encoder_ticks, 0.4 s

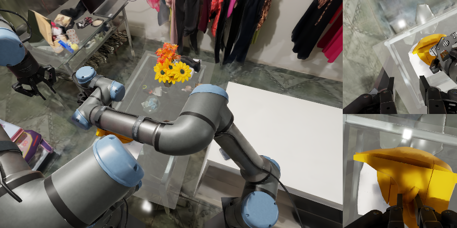R joints -25 -133 -60 -78 90 -19, 448 334 204, 0 -1 -100, 99 -13 0, 16. L joints -47 -75 -88 -107 90 -7, 357 457 503, -1 -1 -100, 76 -65 0, 36. Camera -95 -11 1031, 56 2 -83, 1 -100 -2
1761,536,1366,1166,3077,1835,16,1515,1192,1047,830,3075,1963,36

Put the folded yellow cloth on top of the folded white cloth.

1764,467,1403,1199,3077,1837,0,1515,1192,1047,830,3075,1963,35
